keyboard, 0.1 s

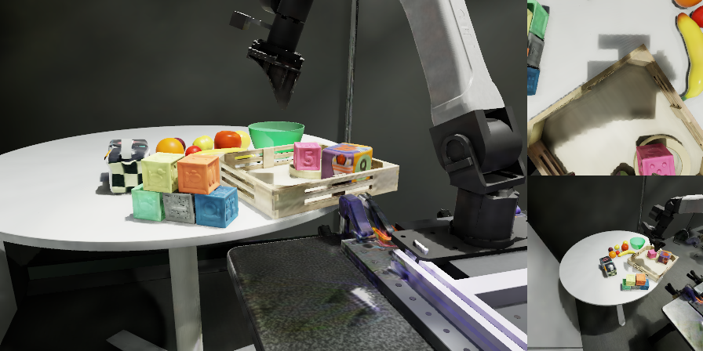R 42 96 814, -34 94 6, 8 -4 100, 74. Camera 278, 0 29 96, 100 0 0

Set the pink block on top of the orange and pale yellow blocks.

> d8 f2 w7 q1 x1
